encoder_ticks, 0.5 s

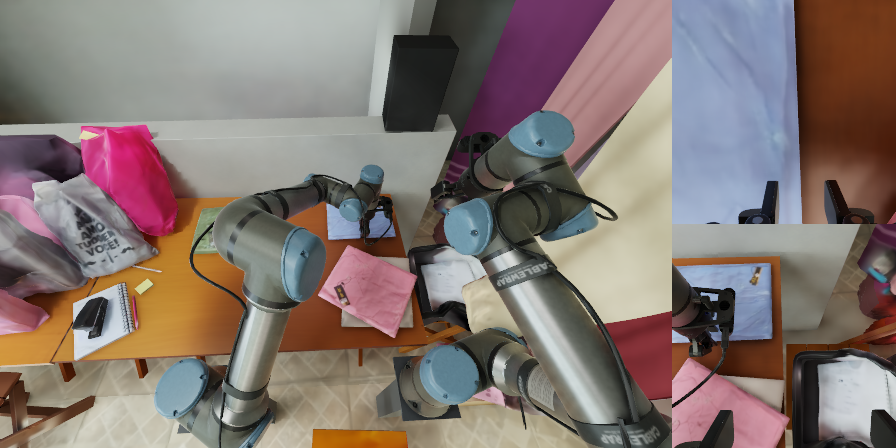R joints -73 -55 -112 -79 84 16, 371 -364 409, 43 0 -90, -1 -100 -1, 88. L joints -121 -129 -79 -62 91 59, 540 -174 51, -1 0 -100, -100 0 1, 33. Camera -101 -34 919, 62 -3 -78, -4 -100 0
1212,1419,771,1149,3006,2228,88,669,577,1145,1344,3087,2715,33

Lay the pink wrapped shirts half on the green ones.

1212,1419,771,1149,3006,2228,88,686,741,981,1389,3068,2551,42
